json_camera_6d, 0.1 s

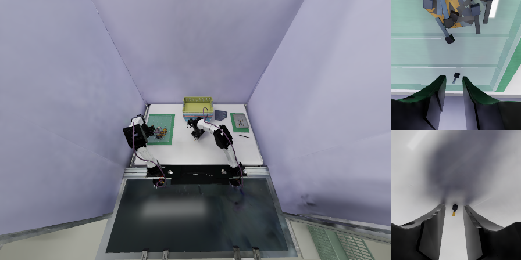R 9 74 1047, 11 41 91, 77 54 -33, 29. L -452 52 1052, 12 50 85, 4 86 -51, 23. Camera 954, 1 -52 -85
{"right": {"position": [0.009, 0.074, 1.047], "rotation": [0.627, -0.736, 0.256, 0.772, 0.540, -0.335], "gripper": 0.029}, "left": {"position": [-0.452, 0.052, 1.052], "rotation": [0.992, -0.097, -0.086, 0.039, 0.858, -0.513], "gripper": 0.023}}

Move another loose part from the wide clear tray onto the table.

{"right": {"position": [0.009, 0.080, 1.053], "rotation": [0.626, -0.735, 0.260, 0.771, 0.536, -0.343], "gripper": 0.031}, "left": {"position": [-0.450, 0.060, 1.057], "rotation": [0.991, -0.100, -0.086, 0.041, 0.852, -0.522], "gripper": 0.023}}
